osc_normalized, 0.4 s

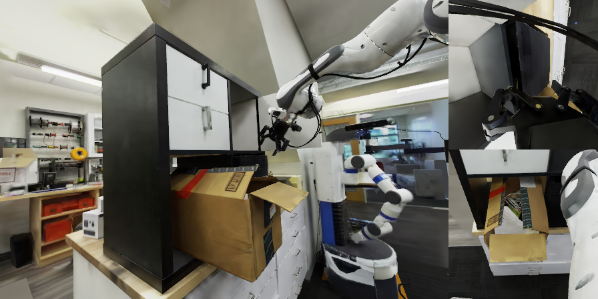R 690 -312 389, 63 -11 -77, -77 11 -64, 88. Camera 367 522 356, 57 -82 6, -82 -57 -5

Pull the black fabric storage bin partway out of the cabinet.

[0.000, 0.003, 0.000, -0.003, 0.003, 0.000, -1.00]
